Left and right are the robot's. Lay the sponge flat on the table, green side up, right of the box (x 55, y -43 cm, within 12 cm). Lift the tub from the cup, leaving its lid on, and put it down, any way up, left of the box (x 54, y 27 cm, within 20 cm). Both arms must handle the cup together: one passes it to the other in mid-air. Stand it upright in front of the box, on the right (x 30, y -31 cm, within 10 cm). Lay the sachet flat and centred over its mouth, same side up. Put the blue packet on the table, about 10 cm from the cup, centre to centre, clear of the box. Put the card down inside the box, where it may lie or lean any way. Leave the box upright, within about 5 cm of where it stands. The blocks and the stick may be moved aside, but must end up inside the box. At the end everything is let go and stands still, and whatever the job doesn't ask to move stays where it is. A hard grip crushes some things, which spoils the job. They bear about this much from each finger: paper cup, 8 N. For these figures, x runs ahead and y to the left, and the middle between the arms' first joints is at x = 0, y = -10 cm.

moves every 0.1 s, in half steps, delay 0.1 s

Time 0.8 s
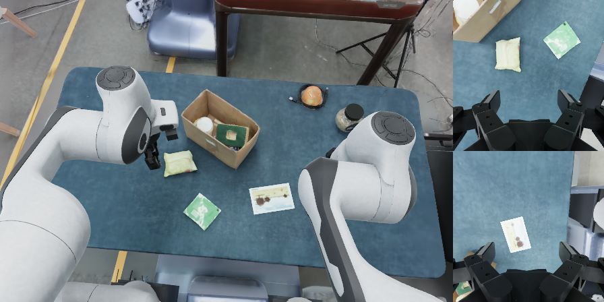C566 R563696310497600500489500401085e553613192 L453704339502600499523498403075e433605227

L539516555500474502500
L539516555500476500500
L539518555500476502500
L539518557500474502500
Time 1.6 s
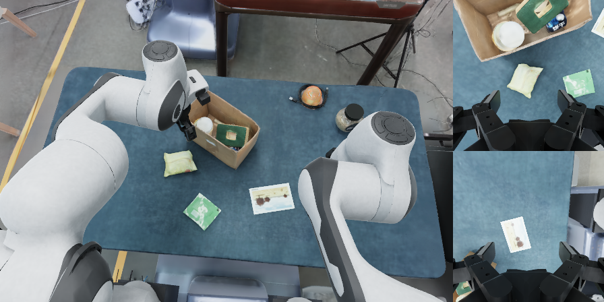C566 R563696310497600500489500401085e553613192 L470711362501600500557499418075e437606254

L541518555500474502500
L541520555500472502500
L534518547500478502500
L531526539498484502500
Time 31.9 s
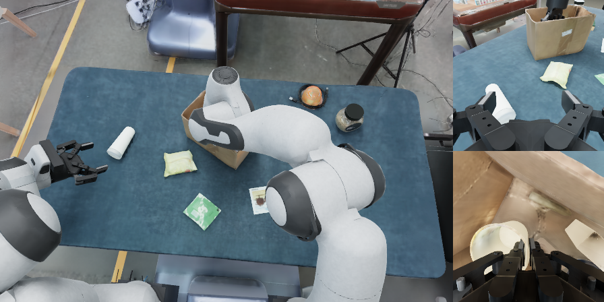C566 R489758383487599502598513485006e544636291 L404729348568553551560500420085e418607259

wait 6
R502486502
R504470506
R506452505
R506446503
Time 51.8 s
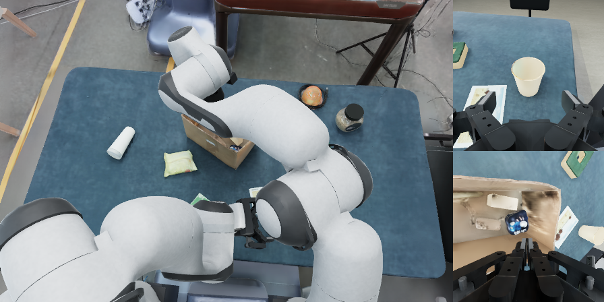C566 R501726371536589471569454445002e538636290 L536743298583555510512500401085e449607254

R510556497491500491499
R517548490
R521538484
R517530487
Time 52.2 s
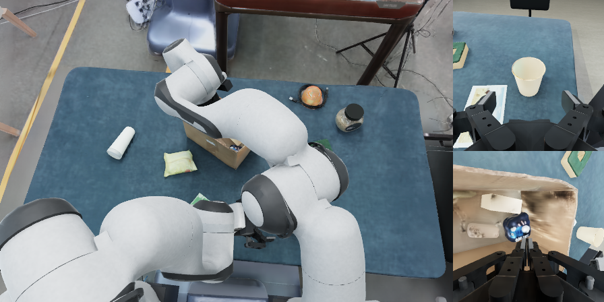C566 R503737370542584466566446448002e533645295 L536743298583555510512500401085e449607254

R509520491
R505518492
R507516491
R509516493
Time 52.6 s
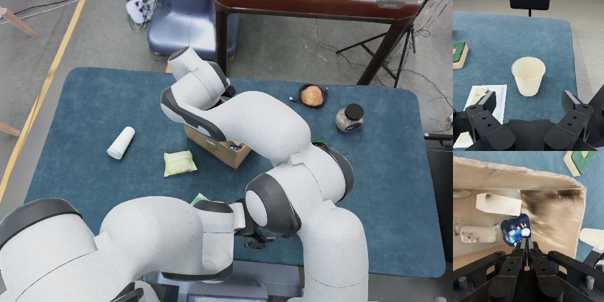C566 R505742368542584466566446448002e535644295 L536743298583555510512500401085e449607254

R508512495
R506510496
R505510494
R507512493
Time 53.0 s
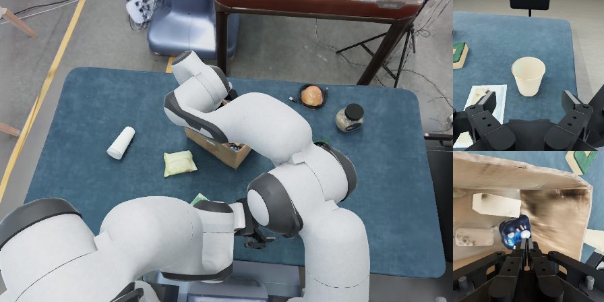C566 R506745367542584466566446448002e536643295 L536743298583555510512500401085e449607254

R506510496
R502504498
hold
hold
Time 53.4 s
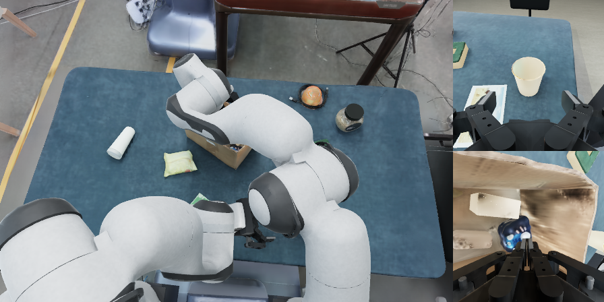C566 R507747366542584467566446448002e536643294 L536743298583555510512500401085e449607254

hold
hold
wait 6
R509516493
R517534487
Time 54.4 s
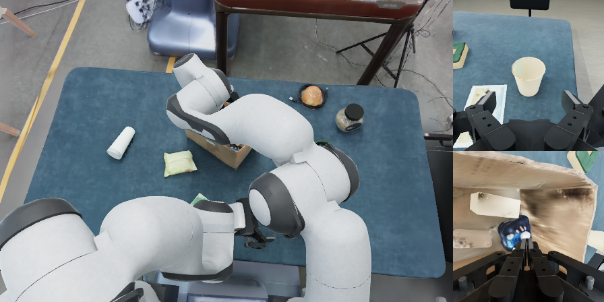C566 R507747366542585467566447448002e537642294 L536743298583555510512500401085e449607254

R523546482
R523544484
R517530488
R513520493
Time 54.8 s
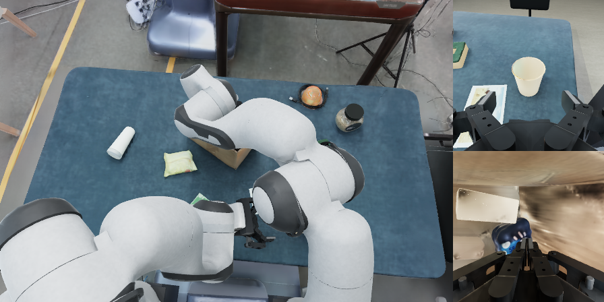C566 R511755363541585466567447448002e538642295 L536743298583555510512500401085e449607254

R512518495
R511522493
R509520493
R508512495
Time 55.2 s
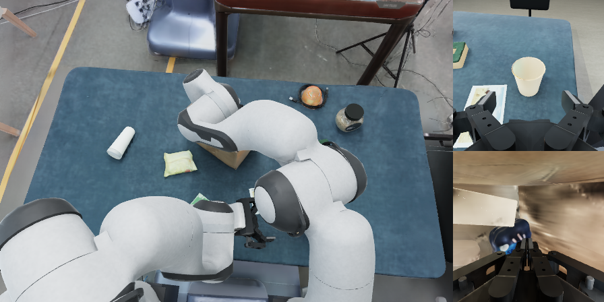C566 R513758362541585467567447448002e539642295 L536743298583555510512500401085e449607254

R498510504
R489510511
R481510516
R476510520
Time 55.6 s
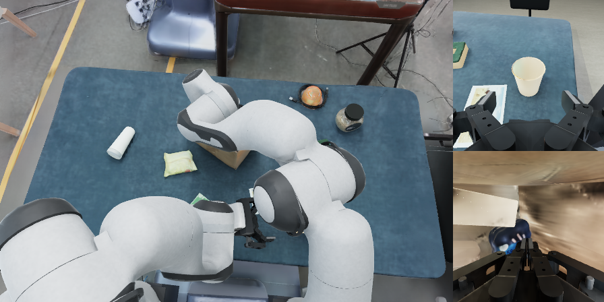C566 R512758362542584466566446448002e538642295 L536743298583555510512500401085e449607254

R483496515
R491480509
R511480493
R528484478
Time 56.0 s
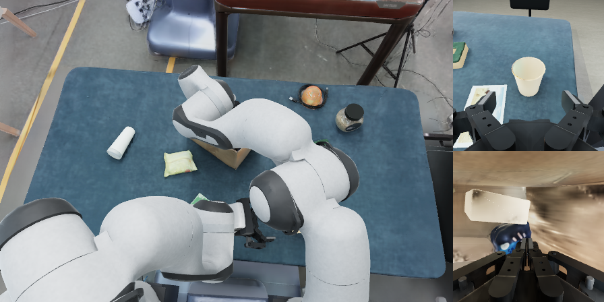C566 R510756364541585467566447447002e537644295 L536743298583555510512500401085e449607254

R528508478
R515522489
R502530498
R500530502
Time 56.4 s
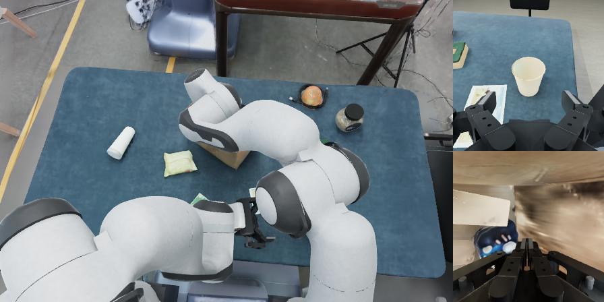C566 R514757361541585466567447448002e539640294 L536743298583555510512500401085e449607254

R500518504
R500508504
R487506515507500507499
R472506524513500513499
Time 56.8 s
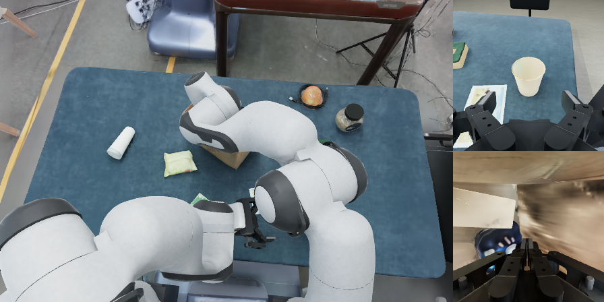C566 R513759361541585467567447447002e539641294 L536743298583555510512500401085e449607254

R457508536518500523499
R453506532518500525499
R459504532518502523499
R466502523514500519499
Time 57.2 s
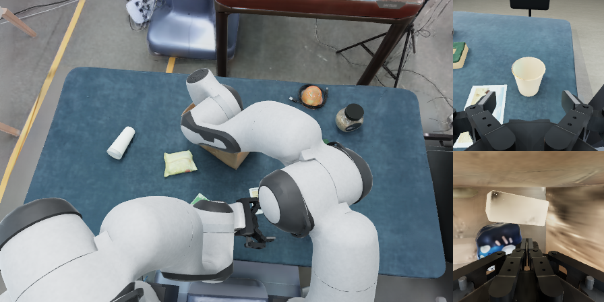C566 R505760368528594478573465442002e541640294 L536743298583555510512500401085e449607254

R483500510507500509499
R494500503
R500480500500500500540
R496460502500500500540
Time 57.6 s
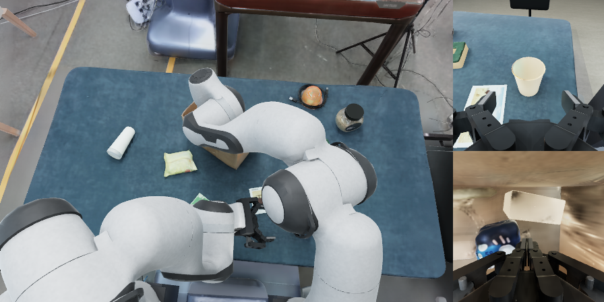C566 R502760371521596483575472440003e542638293 L536743298583555510512500401085e449607254

R489454507507500509540
R481466512514500519540
R479480514518500525540
R479480514518500523540
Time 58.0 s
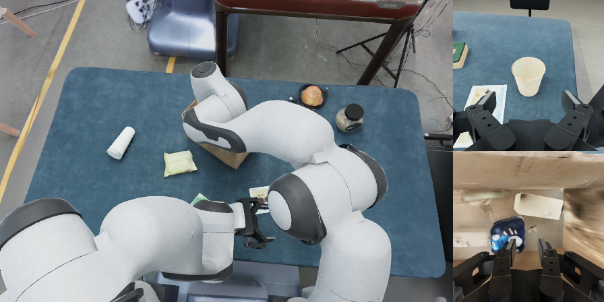C566 R498753374513599490577484438035e544633290 L536743298583555510512500401085e449607254

R477478512514500519532
R481484508511500515524
R492494503505500508515
R500498500502498502506
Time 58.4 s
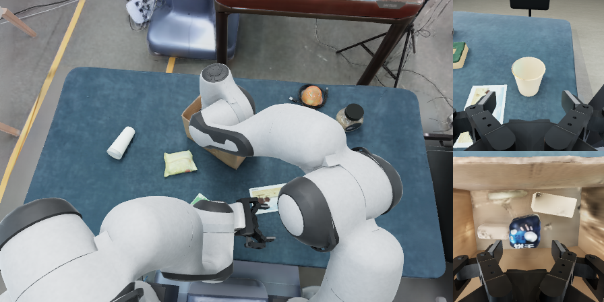C566 R494749376500600500578500437069e547630287 L536743298583555510512500401085e449607254

hold
hold
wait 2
R498524500
R496550502
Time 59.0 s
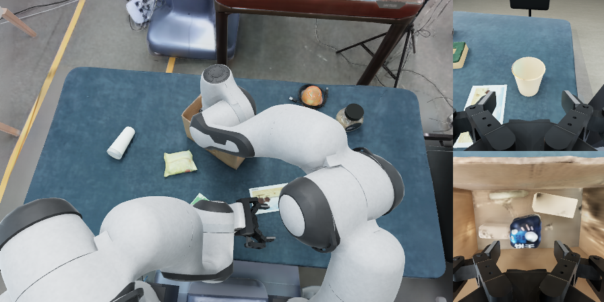C566 R494750376500600500578500438072e548630287 L536743298583555510512500401085e449607254

R494568504
R497560508
R499532508
R508512499
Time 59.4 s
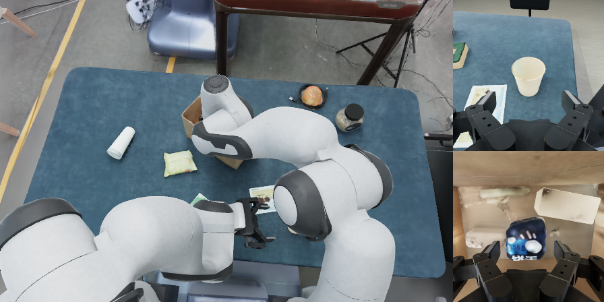C566 R494761376500600500578500438072e547635291 L536743298583555510512500401085e449607254

R517504488
R523502484
R521504484
R515504489
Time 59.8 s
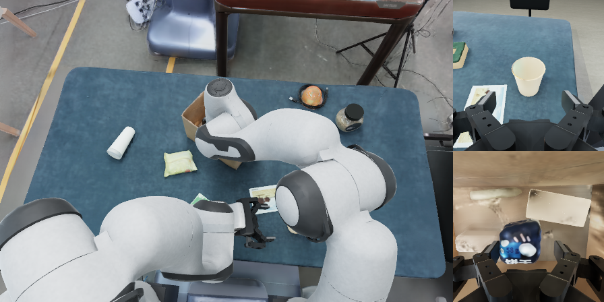C566 R497762374500600500578500438072e548634290 L536743298583555510512500401085e449607254

R509510493
R506514496
R502520498
R502522500
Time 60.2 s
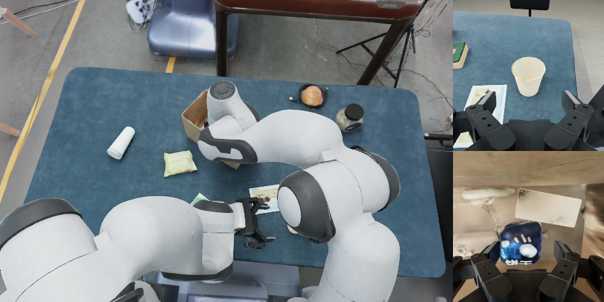C566 R498763373500600500578500438072e548633290 L536743298583555510512500401085e449607254

R502518500
R500508502500500500460
R500502502500500500460
R500502502500500500460
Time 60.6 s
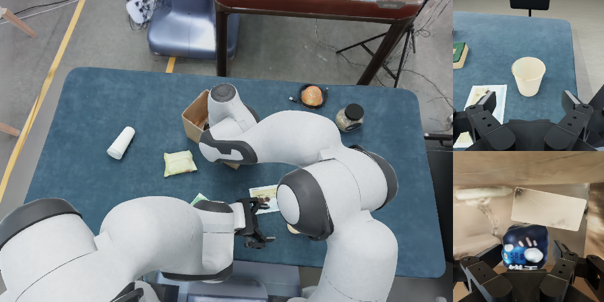C566 R499765373500600500578500438063e548634291 L536743298583555510512500401085e449607254

R500502500500500500460
R500504500500500500460
R500506500500500500460
R500506500500500500460
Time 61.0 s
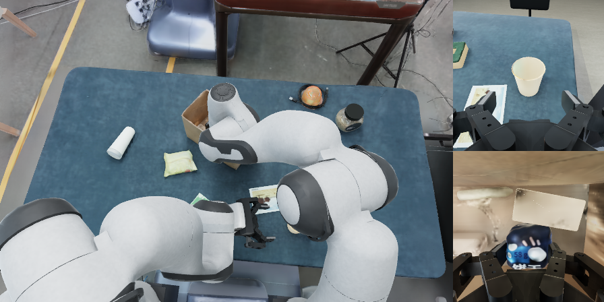C566 R499765373500600500578500438048e548634291 L536743298583555510512500401085e449607254

R500506500500500500460
R500504500
R500504500
R500504500
R500504500
R500504500
R500504500
R500504500
R500504500
R500504500
R500504500
R500504500
R500506500
R500480500 L496500500496496500465
R500456500 L492500503492492501465
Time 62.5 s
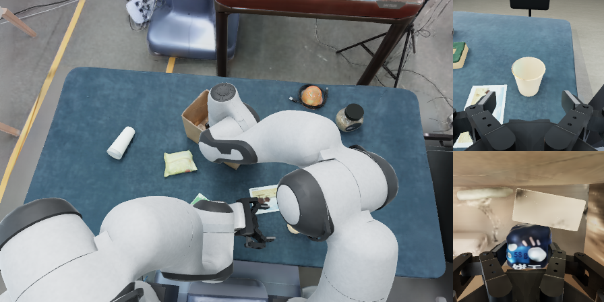C566 R499765373500600500578500438048e548633290 L536743298583555510512499401083e449607254

R500428498 L484500505484484501468
R500418496 L479498508478478504477
R502424496 L478498506478480504486
R502428498 L482498506482482504495
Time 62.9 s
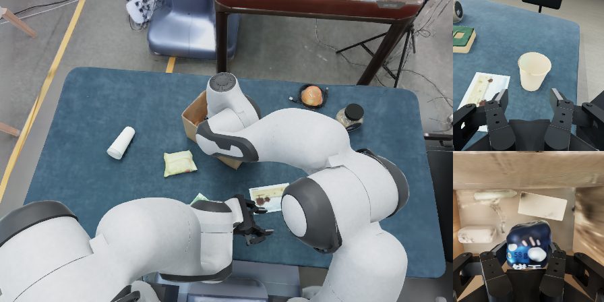C566 R498752373500600500578500438048e549628285 L532743299580558513524487404052e448607253

R502426498 L482500504482484504500
R500422498 L482500504482484504500
R498424498 L484496505482484502500
R500424500 L482498504482484502500
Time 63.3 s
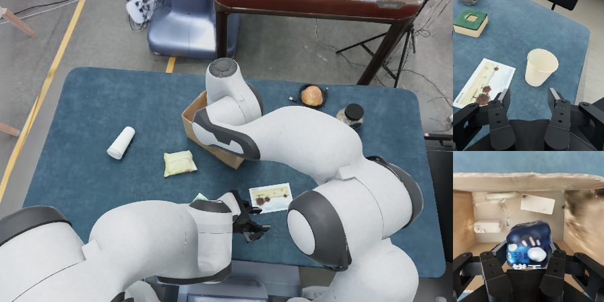C566 R499737373500600500578500438048e549622279 L529743300577562514537475410050e447606251

R500454498 L488500503490490501500
R502452496 L488500503490490503500
R504444496 L486500505484486503500
R506418496 L482498506482484504500
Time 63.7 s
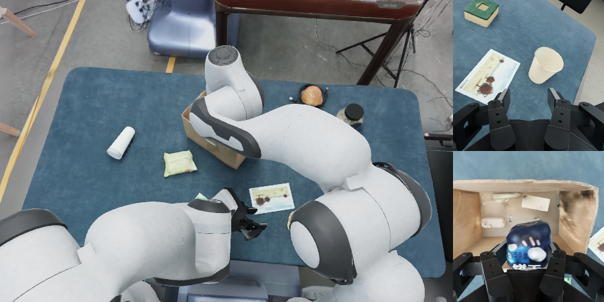C566 R499727373500600500578500438048e550619274 L526743301574565515546467417050e446606250

R504444496 L490496503490490501500
R520474480 L488500503490490501500
R543486468498502500490 L486500503484486501500
R555468463 L482500506482484504500
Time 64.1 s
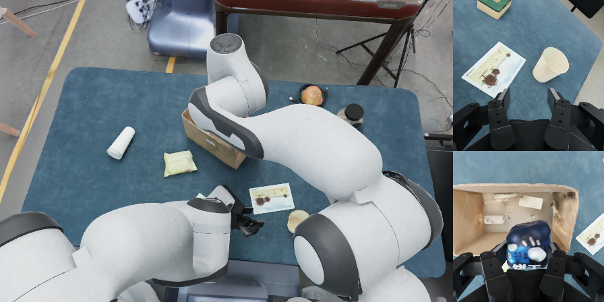C566 R502717371500600499578499438048e550615268 L524743302572567516554460426050e445605249

R553474459 L482498504482484504500
R550498456500502500490 L484498503482484504500
R558512455 L484498503482484504500
R536502475 L490498503490490503500
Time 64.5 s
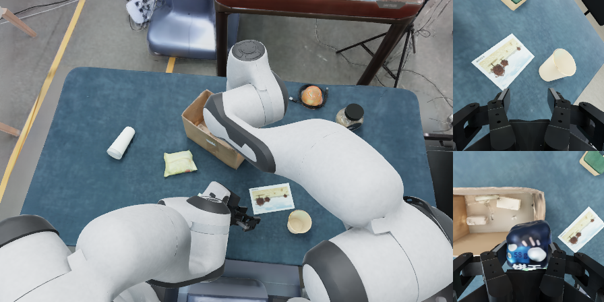C566 R514715363500600499577499436048e551610258 L520743304568571515564452439050e444605248

R532496473502502502490 L490500501490492501500
R541500466 L486500503484486501500
R564504454500504500490 L480500506482484504500
R538500471 L490498501490490503500
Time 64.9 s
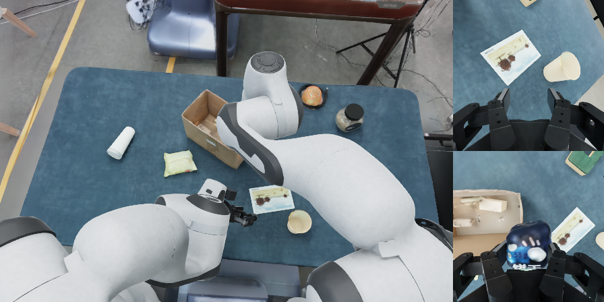C566 R523716356500600499576500435047e551607250 L517744305566574514570448451050e443605247

R530500475 L492498499490490501500
R541502468502502502490 L486500501484486501500
R564502454 L480500506482484504500
R538498471 L488500501488492503500
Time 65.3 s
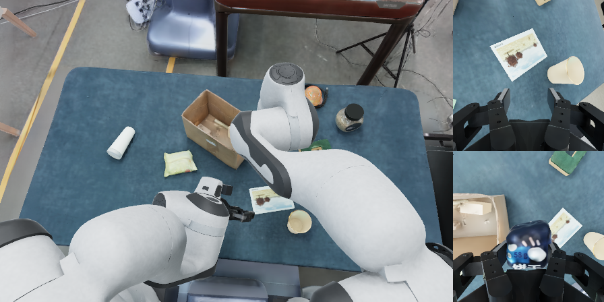C566 R532717350500600499575500434047e551606243 L515743306563576513575445463050e442605247

R530500473500502500490 L492500499488492501500
R542502470 L488500501484486501500
R564504454 L482500504482484504500
R538498471 L490498501490490503500
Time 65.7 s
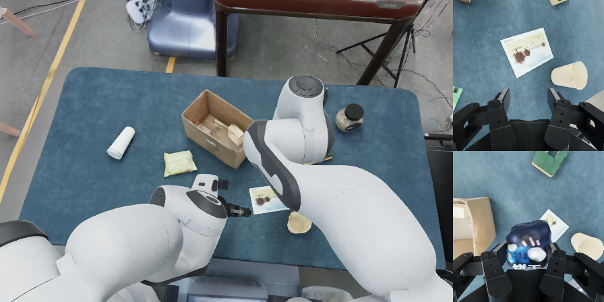C566 R542717343500600499574500433047e550605236 L512744307561579511579443476050e441605246

R530500473502502500490 L492500499490492501500
R542502470 L488500501484486501500
R563504456500504500490 L484502503480484504500
R538498471 L492498501488492501500
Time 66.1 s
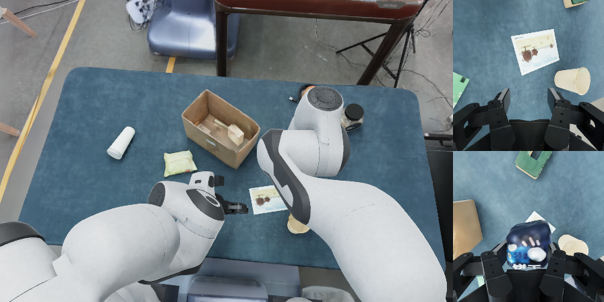C566 R551718336500600499573500432047e550604229 L510744307558581509581443490050e440605246

R530500475 L492500499490492501500
R541502468500502500490 L488502501484486501500
R562506454 L484502503482484504500
R538500473 L492498501488490501500
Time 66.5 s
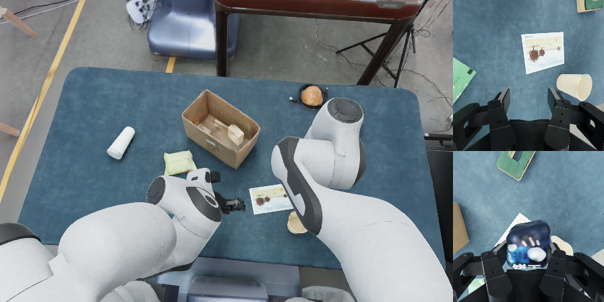C566 R560719330500600499572499430047e549604224 L508744308556583506583444503050e440605246

R528510478502502500490 L492500499488490501500
R540522470 L490500499484486501500
R561530459502504500490 L484502503482484504500
R536514475 L490500501490492501500
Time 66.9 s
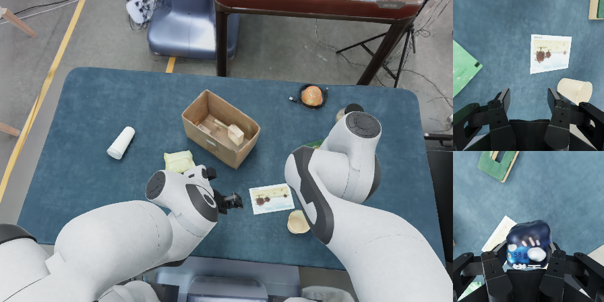C566 R569723323500600499570500429047e549605220 L506744309554584503582446517050e439605246

R519524486 L492500499488492501500
R519544486 L490502499484486501500
R534566477 L486502501480484504500
R525568488 L467512511488490501500
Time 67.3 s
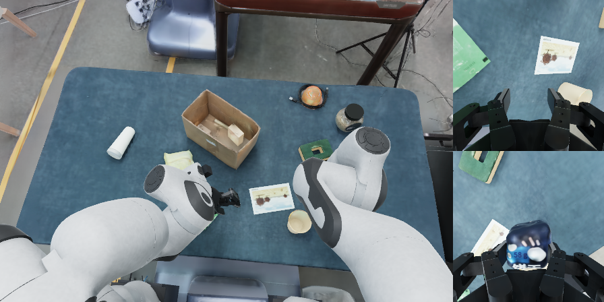C566 R574730319500600500570500429047e550605222 L504745310553585500581450530050e439605246

R508564497 L445522517
R500566502 L430528524
R502544502 L459518512
R502542502 L475516510
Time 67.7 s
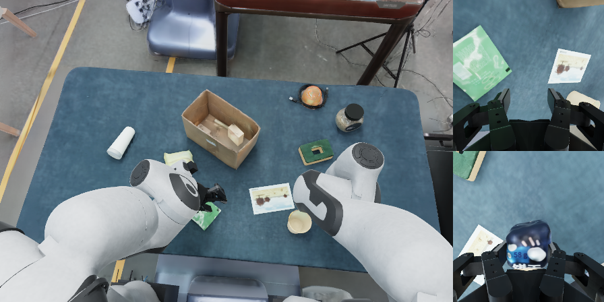C566 R577744317499600500570500429047e555604233 L493748313552585499580451535050e438605250

R502548502 L477520508
R500564502 L467526513
R502548504 L479516508
R503528506 L496506502
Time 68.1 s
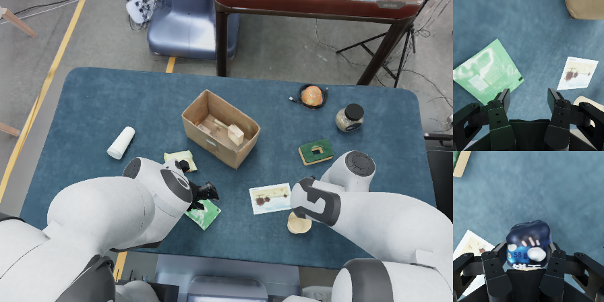C566 R577755317499600500570500429047e559606244 L487752315552585498580452534050e439605253

R500522504
R500528502
R502524502
R502514504
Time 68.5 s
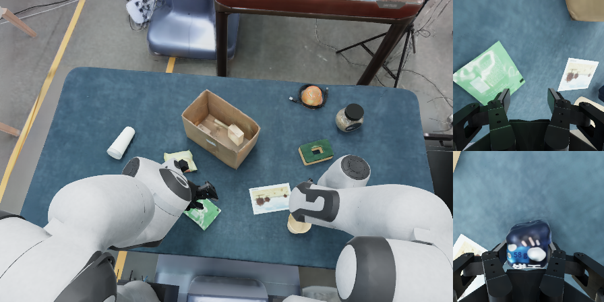C566 R577761317500600500570500429047e562608251 L487753316552585498580451534050e439606254

R502512504
R500514504
R502514504
R500512502
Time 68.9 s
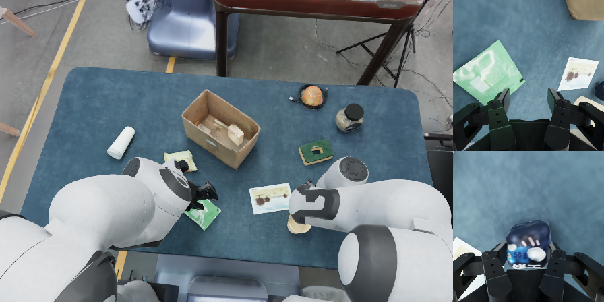C566 R577764317500600500570500429047e564609254 L487753316553585498580451534050e439606254

R500508502
R500504502500500500523
R500500504500502500523
R500500502500502500523
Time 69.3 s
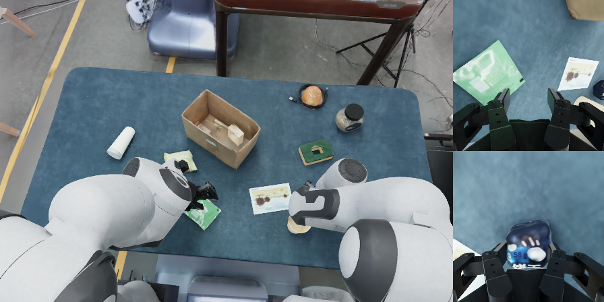C566 R577766317500600500570500429051e564610256 L487753316553585498580451534050e439606254

R500500502500500500516
R500500502500500500507
hold
hold
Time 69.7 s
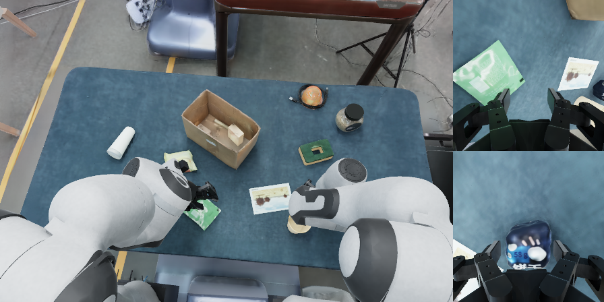C566 R577766318500600500570500428070e564609255 L487753316553585498580451534050e440606255

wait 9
R500474500 L496522500
R500450500 L494542503
R504428500 L494550504
R510428495 L499536506
R526438498 L500520504
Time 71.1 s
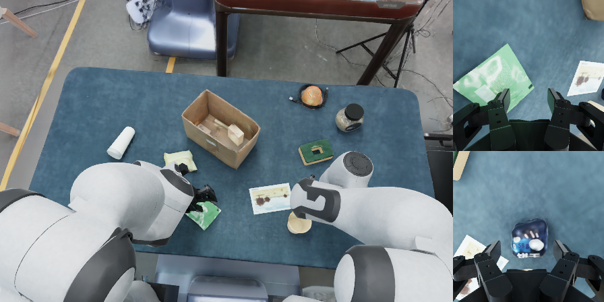C566 R577755318500600500570500428070e560606246 L486760316552585498580451534050e444608263

R538440501 L498516500
R542446502 L500516502
R544448502 L500508502
R544450502
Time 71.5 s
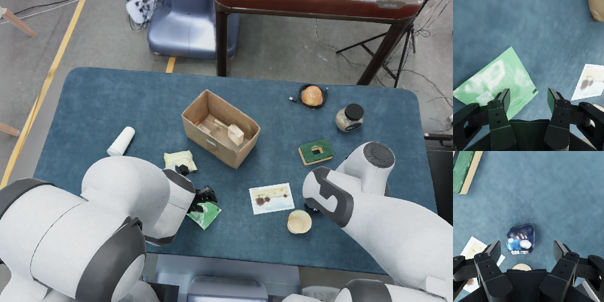C566 R585744319500600500570500428070e557604235 L486764316553585498580451534050e446610266

R551448504
R532466501
R532466501 L483500493
R538460501 L467500489
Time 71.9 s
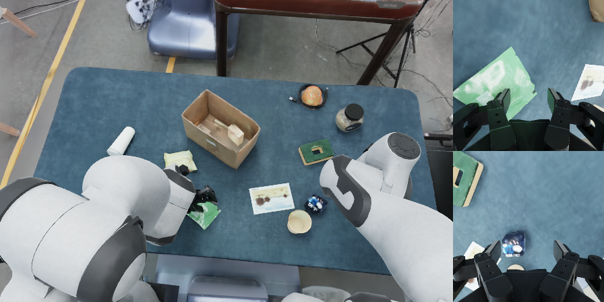C566 R593735320499600500570501428070e556604231 L486764316553585498580451534050e446610266

R554442501 L455500486
R534462499 L471498490
R528470502 L469498491
R538464503 L457500486
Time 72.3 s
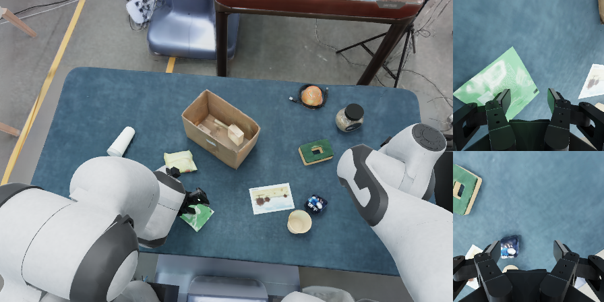C566 R600726321499600500570501428070e556604228 L480764314553585498580451534050e443609265

R556444503 L438500479
R536462499 L461500485
R520474500 L461498487
R522474502 L448500484
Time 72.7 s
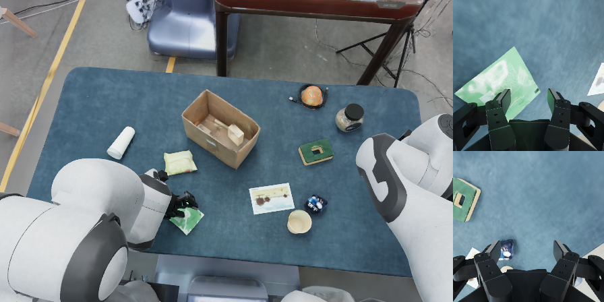C566 R608718322499600500570501428070e556604227 L471764312553585498580451534050e439608263

R530468501 L440500481
R518484496 L442498479
L444498481
R498504498 L446500481
